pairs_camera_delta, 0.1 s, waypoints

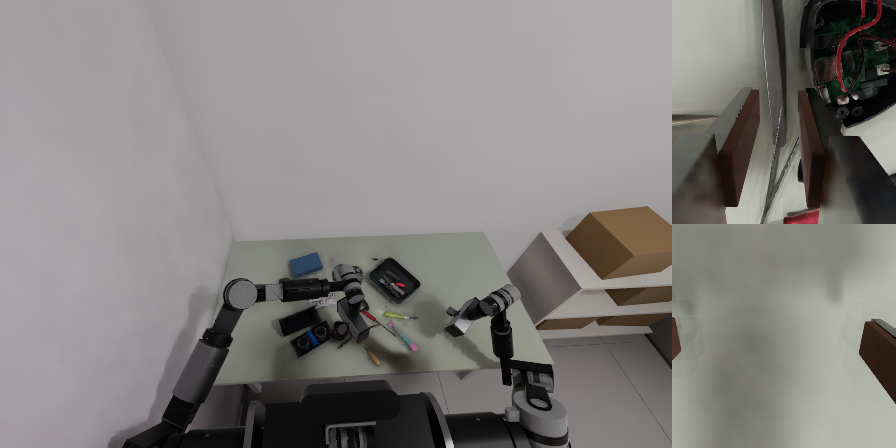R 464 398 1134, -4 48 88, 72 -60 35, 74. L 58 421 1094, -1 67 74, -52 -64 57, 16. Camera 1152, 0 -67 -74

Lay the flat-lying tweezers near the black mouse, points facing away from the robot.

L: position x=+1 y=+3 z=+0 rotation rx=-0.2 ry=+0.0 rz=-0.1 grip=-1
